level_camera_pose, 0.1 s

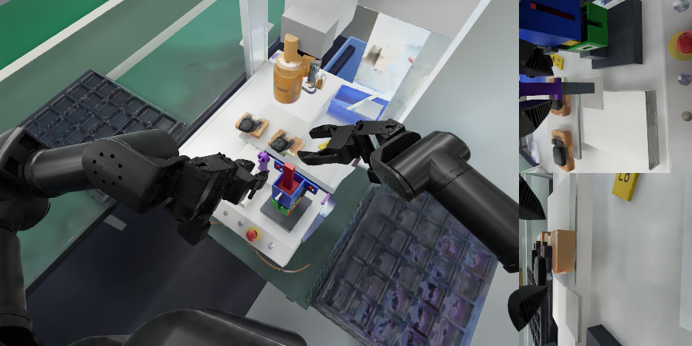R 124 618 387, -66 63 40, -52 0 -86, 68. L -8 551 271, 40 76 52, -78 -1 62, 26. Camera 711, 0 90 44, 100 0 0
R531654347434563540448500414068 L498638318540576552422499562026

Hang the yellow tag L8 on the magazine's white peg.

R531655347434563540448500414069 L496635317540575552421499562027
